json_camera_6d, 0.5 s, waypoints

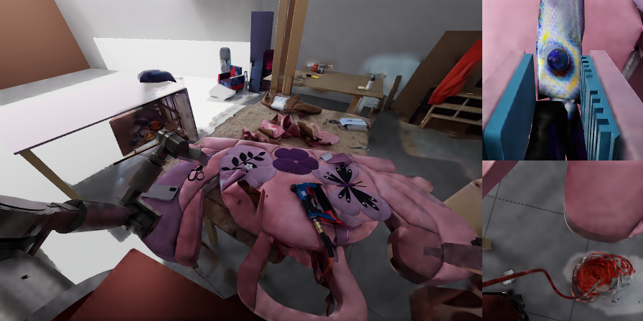R 545 256 429, 20 35 92, 92 25 -30, 74. L -197 17 823, 20 32 93, 93 23 -28, 18. Base. Head 23 41. Camera 723, 0 -75 -66
{"right": {"position": [0.545, 0.256, 0.429], "rotation": [0.335, -0.902, 0.272, 0.921, 0.252, -0.297], "gripper": 0.074}, "left": {"position": [-0.197, 0.017, 0.823], "rotation": [0.302, -0.920, 0.251, 0.932, 0.230, -0.281], "gripper": 0.018}, "base": [0.000, 0.000, 0.000], "head": [0.398, 0.720]}

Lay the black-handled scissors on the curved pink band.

{"right": {"position": [0.545, 0.256, 0.429], "rotation": [0.334, -0.903, 0.270, 0.922, 0.252, -0.295], "gripper": 0.074}, "left": {"position": [-0.212, 0.063, 0.860], "rotation": [0.275, -0.928, 0.252, 0.944, 0.210, -0.255], "gripper": 0.000}, "base": [0.000, 0.000, 0.002], "head": [0.397, 0.719]}
